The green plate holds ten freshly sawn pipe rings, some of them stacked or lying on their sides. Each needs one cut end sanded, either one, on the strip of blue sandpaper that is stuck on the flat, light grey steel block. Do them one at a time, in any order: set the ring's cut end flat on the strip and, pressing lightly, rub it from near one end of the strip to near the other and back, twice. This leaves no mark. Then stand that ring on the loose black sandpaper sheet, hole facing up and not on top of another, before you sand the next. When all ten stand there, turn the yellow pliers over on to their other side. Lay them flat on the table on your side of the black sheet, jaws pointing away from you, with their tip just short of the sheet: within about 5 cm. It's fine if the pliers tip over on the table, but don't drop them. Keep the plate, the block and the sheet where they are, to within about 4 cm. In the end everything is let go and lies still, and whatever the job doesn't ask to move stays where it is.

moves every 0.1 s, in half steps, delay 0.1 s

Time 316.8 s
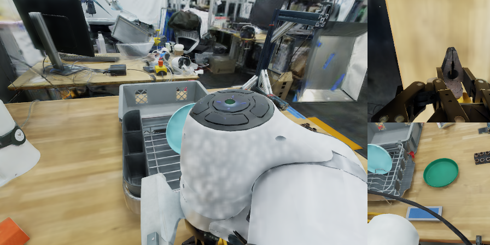C535 R517606291500600506481495598031e590457255

R581378485483462536490
R576392489484456533490
R571400495486454531490
R568404498486452531490
R570406497483452530490
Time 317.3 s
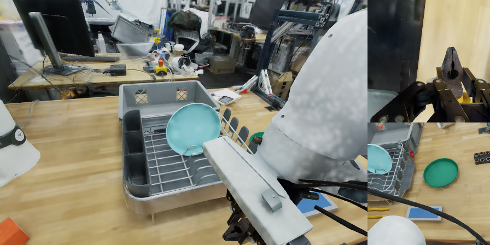C535 R533588289481598491458500591031e617442258

R571408495481452528490
R572406498478452527490
R573406502477454527490
R574406506475454528490
R576410512475454528490
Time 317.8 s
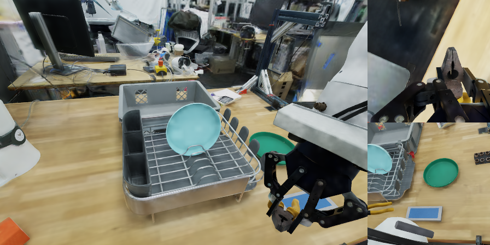C535 R549574288472591470430502571031e641439257

R578414518476454525490
R579420523475456524490
R579426530476456519490
R552442531483468513490e510502499
R551446542482468511490e484498509
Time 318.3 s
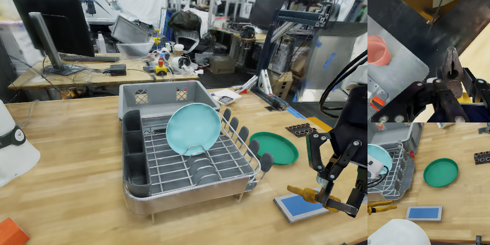C535 R565562288472581448412500548031e656440256

R557448548482464509490
R547460547485472504490
R557464561482470503490
R564466565480466502490
R553474562483470499490
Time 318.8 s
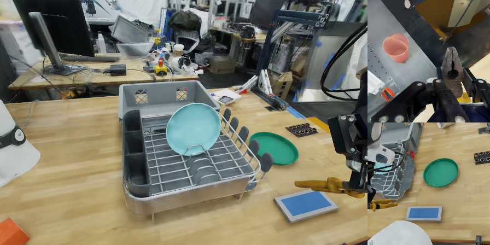C535 R574555290477573436405497531031e655440257

R558478573481468497490
R565478577478464496490
R555484570482470495490
R560488579481468493490
R565490584479464491490
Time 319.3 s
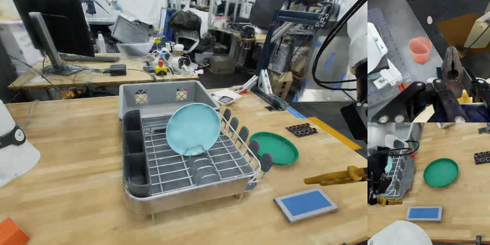C535 R586551296489563423401496510031e643440265

R557490576483468490490
R561494585480470489490
R566498587478470488490
R561496583480474487490
R564502588478482488490
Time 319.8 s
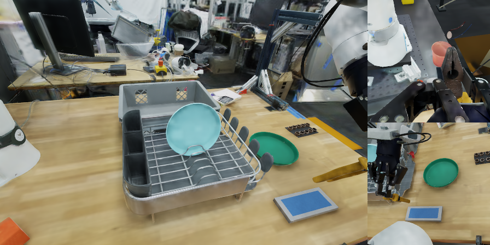C535 R596550303503554416400496493031e628442273

R569506591475490486490
R577508595471494487490
R565508584478496488490
R565514582475496486490
R566518579473494487490
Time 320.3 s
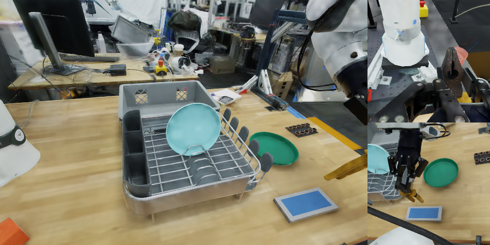C535 R608553314507541409401496490031e614452286

R573520581471494485490e450602610
R560518572475494486490e463590596
R565524567473494487490
R569528562472494489490
R578532561470494488490
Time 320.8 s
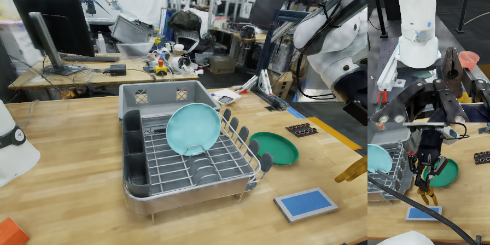C535 R619557322509530405401497490031e609463299

R563526555474494489490
R567530548472494489490
R572532542470494490490
R577534538470494488490
R568530535474494489490
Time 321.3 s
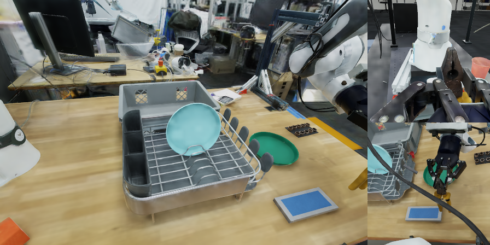C535 R633564326510514402401497489031e608477312

R563528530474496489490
R553522525476494490490
R548516522479494491490
R541512520481494491490e516560533
R535508519483494490490
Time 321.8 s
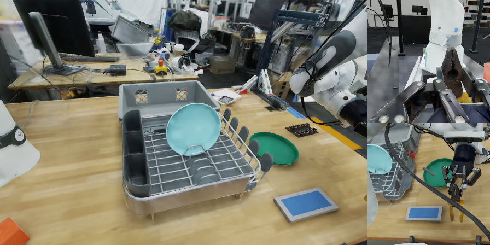C535 R642570327510504401401497489031e610487319

R531504520485496492490
R526502520487496491490
R526500520488496493490
R524500520488496493490
R524500518488494493490
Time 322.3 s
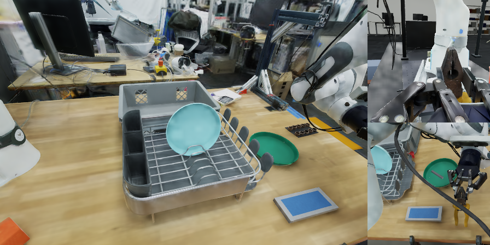C535 R646573327511498401401497490031e612492321

R522500519490494493490
R516498518492496492490
R512496520492496492490
R510492520492496492490
R510492520493496491490
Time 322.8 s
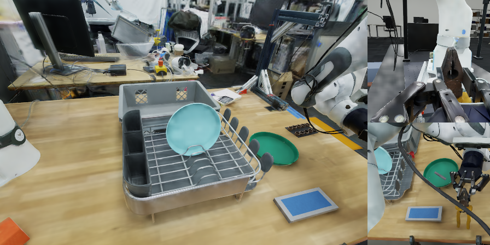C535 R648574326511496401401497489031e613494322

R509492518493496491490
R507496517494496493490
R504498513496498495490
R503500510
R499500504
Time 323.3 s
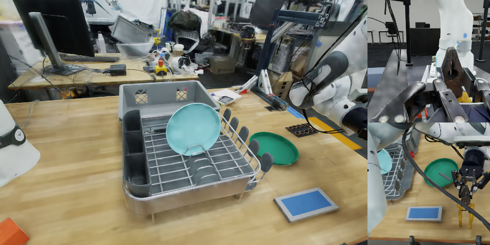C535 R649573329512493401401500488031e613496323

R501500502
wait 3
R499498496
R499498496
R499498496
R499498496
R499498496
R499498496
R499498496
R499498496
R499498496
hold
hold
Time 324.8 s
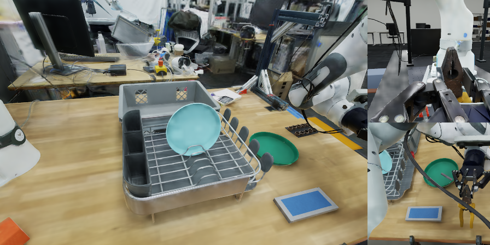C535 R649573329512492401401500488031e613497324

hold
hold
hold
hold
hold
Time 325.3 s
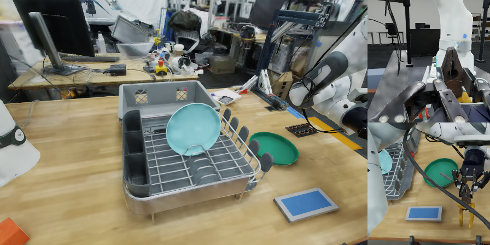C535 R649572329512493401401500488031e613497324

R498504501
R498504501
R499534504
R498564507
R498572509
R497576534
R496574561
R499558563
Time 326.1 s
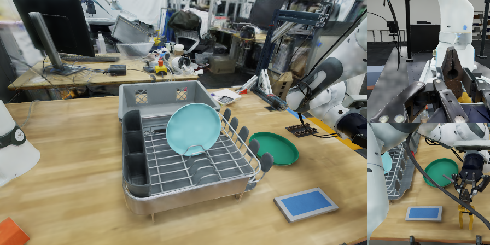C535 R648579329513494401401500487031e614501325

R496550576502502501490
R493554587511502503490
R491552579513502503490
R487556587524502506490
R484558592533502507490
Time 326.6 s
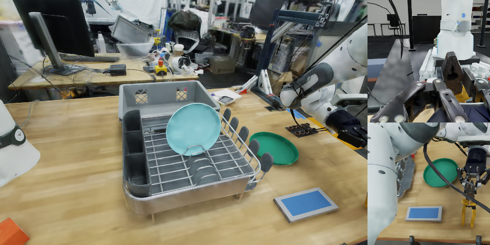C535 R648585342513501401401501487031e618510328

R484552577529502506490
R486556583535500507490
R489564588541498507490
R493560573535498505490
R495562578539498506490e523512506
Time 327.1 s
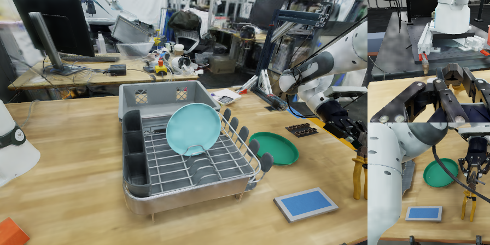C535 R644591355512523403401500488030e622512329

R497564584543498506490e520500505
R496554568535500507490
R493552571540502508490
R488558576544502508490
R486566583553502510490
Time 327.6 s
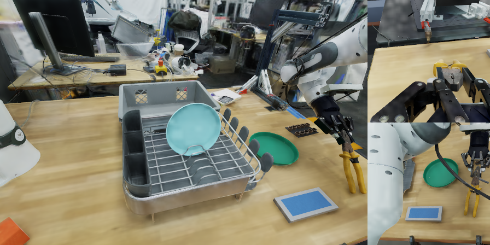C535 R644598366513542410401501487030e624510329

R483568582555502510490
R486550554540502508490
R485546542533500507490
R483546534529500506490
R483550534529498506490
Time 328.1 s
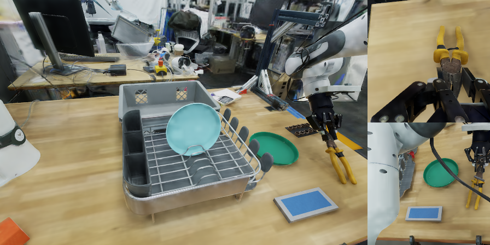C535 R643607380510567427401501488030e623503328

R486546531524498506490
R489534520518498503490
R489532513516498504490
R491532511516498504490
R492534508518500505490
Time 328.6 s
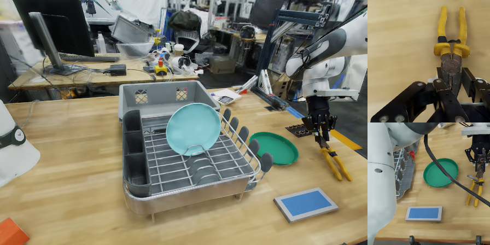C535 R643612384509575434401501488030e621500327

R491532507518498505490
R493530504516498506490
R493528504516498506490
R491526505514498506490
R492520502510496506490
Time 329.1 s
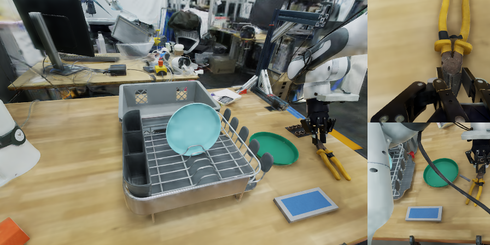C535 R642616385508580441401502489030e620497326

R494516502507496504490
R494512502505496505490
R494512502504496505490
R494512502504496505490
R496512501501494504490
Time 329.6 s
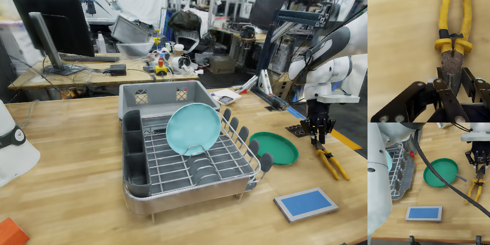C535 R642617385507582443401502489029e619495325

R496510501501496504490
R496510501
R498512501
R498512501
R498512501
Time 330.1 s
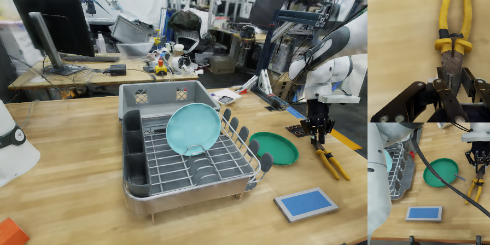C535 R642617385507582444401500488029e619495325

R498510501
R498510501
R498502501500500500526
R498494501500500500526
R498486501500500500526
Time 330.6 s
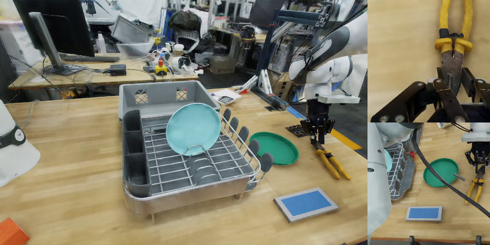C535 R641617385506583444401499488033e618495325

R504476499499498498519
R508446506512500499509
R511418511527500501500
R510392512537500504500
R505376503541500507500
